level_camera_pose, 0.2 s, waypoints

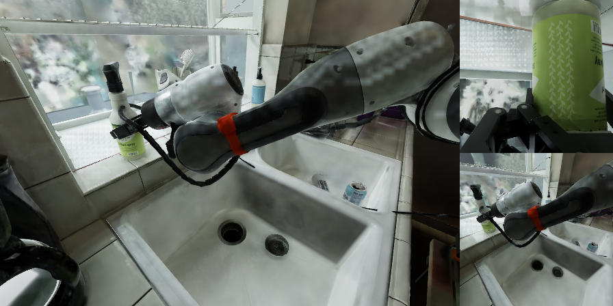R -287 223 473, -86 43 27, -30 -1 -95, 67. Camera 396, 1 53 85, 100 -1 0
R428556368414543527470499405067

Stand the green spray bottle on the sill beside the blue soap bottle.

R428556368414543527470499405088
